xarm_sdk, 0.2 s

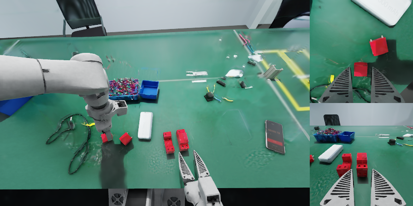R 401 -222 59, 85 14 -50, 17 -99 0, 53. L 492 153 50, -12 21 -97, -87 -49 0, 59. Camera 305 -114 630, 53 6 -85, 5 -100 -5
right.set_servo_cartesian([400.7, -221.5, 59.3, 179.9, -60.0, 9.7])
right.set_gripper_position(377)
left.set_servo_cartesian([491.7, 152.6, 49.9, 179.8, 13.9, -61.0])
left.set_gripper_position(416)

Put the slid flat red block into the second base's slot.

right.set_servo_cartesian([400.5, -221.4, 59.2, 179.9, -60.0, 9.7])
right.set_gripper_position(386)
left.set_servo_cartesian([492.1, 152.7, 37.1, 179.8, 13.8, -61.0])
left.set_gripper_position(428)
